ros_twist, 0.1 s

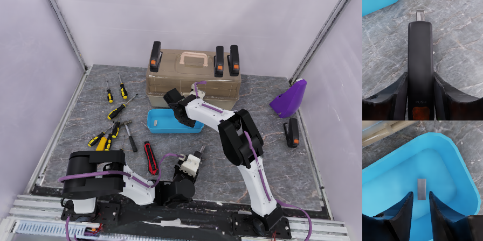R 416 -33 36, 56 -26 -79, -40 -91 2, 23. L 186 -48 48, 87 -39 -32, -41 -91 -1, 29. Camera -127 -19 854, 55 3 -83, 7 -100 1

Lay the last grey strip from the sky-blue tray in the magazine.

right_twist: {linear: {x: 0.008, y: -0.005, z: -0.025}, angular: {x: 0.00, y: 0.00, z: 0.00}}
right_gripper: {position: 0.023}
left_twist: {linear: {x: 0.000, y: 0.000, z: 0.000}, angular: {x: 0.00, y: 0.00, z: 0.00}}
left_gripper: {position: 0.000}
